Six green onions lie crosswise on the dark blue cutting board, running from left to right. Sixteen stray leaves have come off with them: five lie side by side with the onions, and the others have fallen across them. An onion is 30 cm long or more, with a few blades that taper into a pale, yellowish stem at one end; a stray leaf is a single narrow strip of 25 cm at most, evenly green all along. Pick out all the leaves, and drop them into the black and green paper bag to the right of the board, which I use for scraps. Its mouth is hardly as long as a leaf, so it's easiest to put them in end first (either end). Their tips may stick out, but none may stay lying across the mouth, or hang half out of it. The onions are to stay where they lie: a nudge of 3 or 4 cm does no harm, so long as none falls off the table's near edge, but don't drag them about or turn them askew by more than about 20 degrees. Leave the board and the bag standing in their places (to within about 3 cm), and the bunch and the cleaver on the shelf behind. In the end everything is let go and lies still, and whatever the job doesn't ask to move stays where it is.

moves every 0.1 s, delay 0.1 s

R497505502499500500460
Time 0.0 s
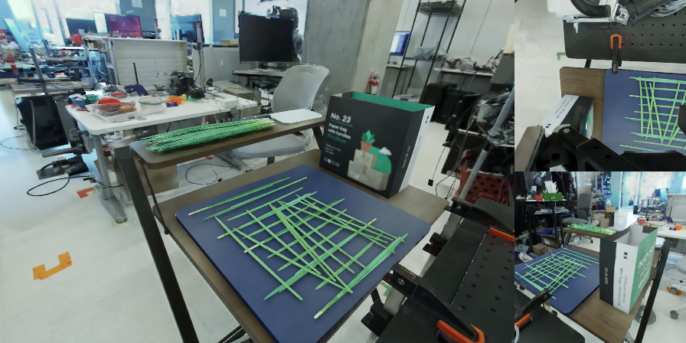C528 R596488332511598516426519435089e658411222

R494510505499500500460
R489520510498500499460
R483528514497500499460
R479535518496500499460
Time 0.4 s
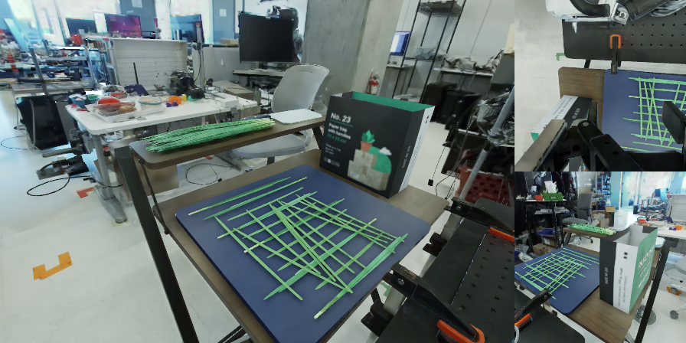C528 R595490332511598516427519434060e656409225

R475539521495500498468
R473540523494500498478
R471539524493501497488
R470537526493501497500
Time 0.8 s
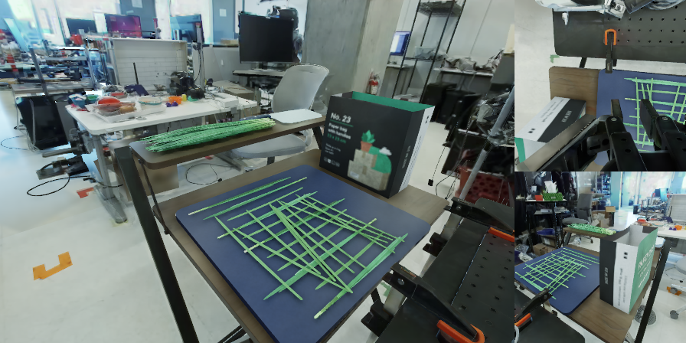C528 R590501337512599512428517433024e649403235

R468536527493501497500
R467536528493501498500
R467537528493501498500
R467537527493501498500
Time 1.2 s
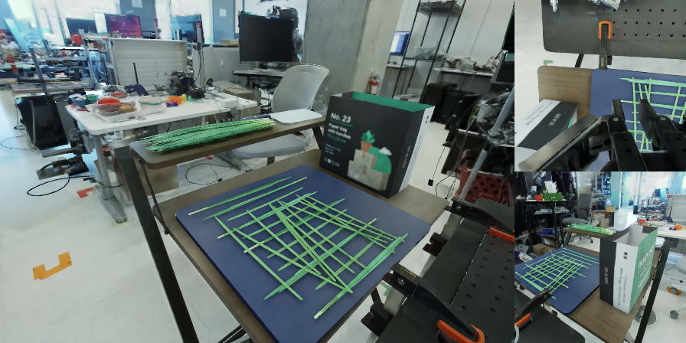C528 R583513343515599505429515431023e637397252

R466538527493501498500
R466538527492501498500
R465538527492501498500
R465539527492501498500
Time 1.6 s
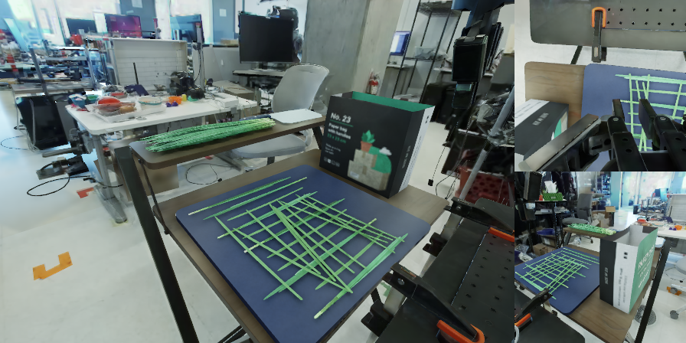C528 R577522348518598499429512430023e628396266

R465539528493500498500
R466540527493500498500
R466540527493500498500
R467541526492500499500
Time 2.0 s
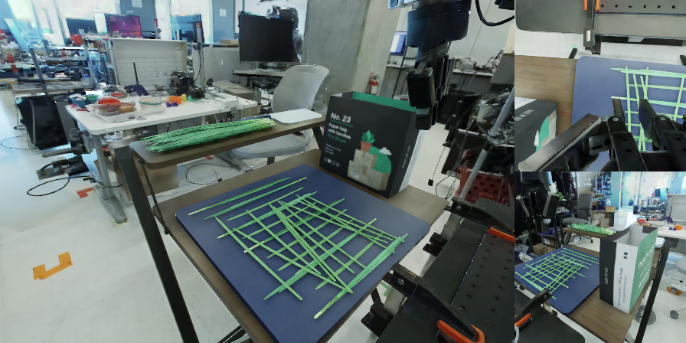C528 R570533354521598493430510429023e616399281

R467541526492500499500
R468541525492499499500
R470541524492499498500
R471541523492499498500
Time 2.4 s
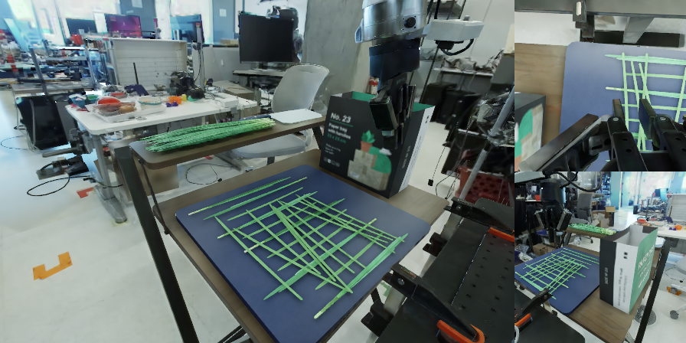C528 R562544360522597487430507429023e606406294

R473541521491499498500
R474542519491499498500
R475543518492499498500
R478542516492499498500
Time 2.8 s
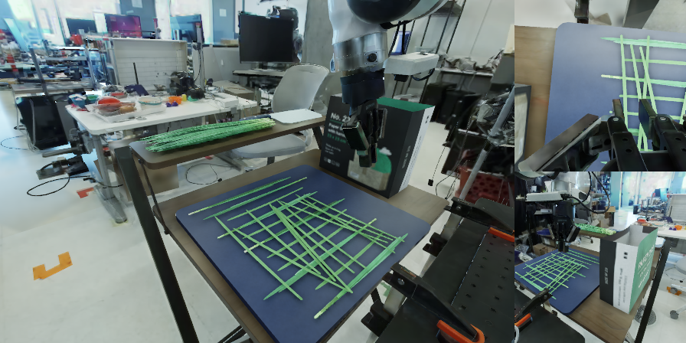C528 R556558366525595482430504428023e597418306

R481539514493499499500
R484532512493500499500
R487526509494500500500
R489520507495500500500
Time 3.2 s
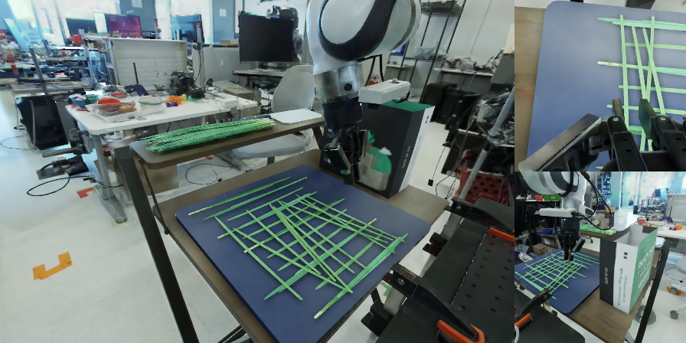C528 R552568369526594478431503428023e592426313

R491516505496500500500
R492512504496500500500
R493509503497500500500
R494508502497500500500
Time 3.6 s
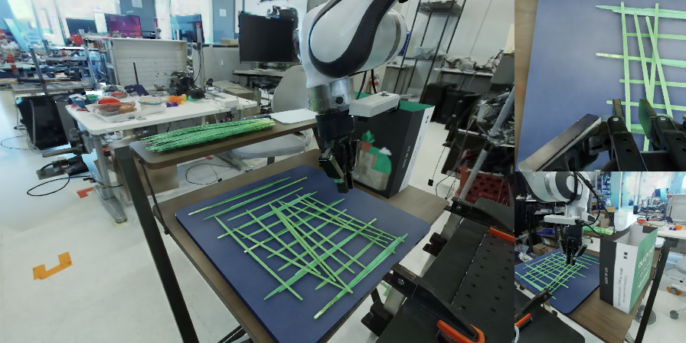C528 R551574370527593477431502428023e590432316

R495508501
R495508501
R495508501
R495505501
